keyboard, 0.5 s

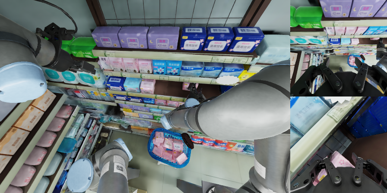R 322 695 534, 48 0 88, 60 73 -32, 72. L -295 337 370, 10 88 46, 98 0 -21, 88. Camera 764, -8 83 55, 100 10 0

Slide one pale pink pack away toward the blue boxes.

R> d24 s17 e2 x1
